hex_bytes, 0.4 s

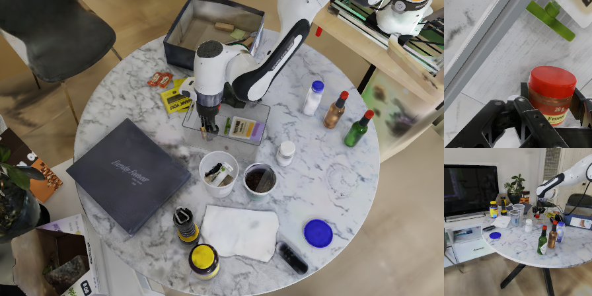R -54 1024 571, -6 98 -19, 36 -16 -92, 46. Camera 1049, 0 89 45, 100 0 0

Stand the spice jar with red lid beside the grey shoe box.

8117FD58B800800800F09
